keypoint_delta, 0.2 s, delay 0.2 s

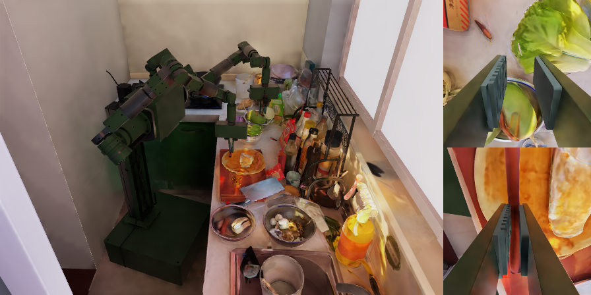R 49 945 1364, 1 100 -1, 99 -1 -16, 7. L 230 881 1651, -2 100 -6, -99 -3 -12, 23. Camera 1052, 0 56 83, 100 0 0

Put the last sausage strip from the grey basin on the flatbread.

R502549517507499499492499502 L513515612518498476507496484
